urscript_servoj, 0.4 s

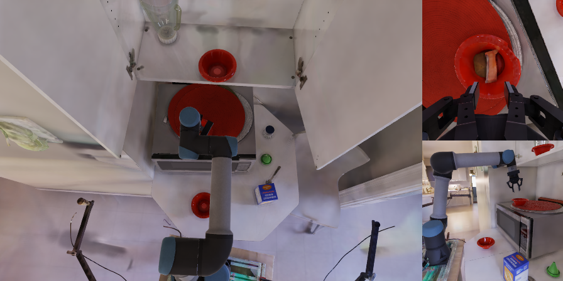R joints -172 -77 72 -100 -90 116, 618 226 456, 24 4 -97, -93 31 -22, 36. Camera 140 55 1596, 36 7 -93, 19 -98 0
servoj([-2.9980, -1.3402, 1.2618, -1.7379, -1.5635, 2.0270])
rq_move(147)

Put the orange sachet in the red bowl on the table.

servoj([-2.9919, -1.3009, 1.2593, -1.7389, -1.5823, 2.0382])
rq_move(146)
